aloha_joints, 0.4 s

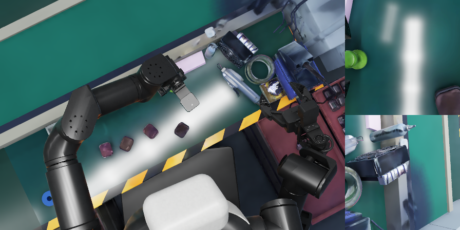R joints 19 -7 -27 -153 19 70 60, 377 -337 208, 78 22 -58, 27 -96 0, 92. L joints -91 12 -121 -80 10 7 -58, 433 -15 54, -7 -4 -100, -50 86 0, 51. Camera 263 4 1422, 5 -1 -100, -11 -99 0
[-1.596, 0.205, -2.106, -1.402, 0.183, 0.128, -1.015, 0.55, 0.324, -0.115, -0.480, -2.666, 0.331, 1.217, 1.052, 1.00]

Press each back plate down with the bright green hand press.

[-1.520, 0.203, -2.073, -1.347, 0.118, 0.113, -1.020, 0.40, 0.324, -0.115, -0.480, -2.666, 0.331, 1.217, 1.052, 1.00]
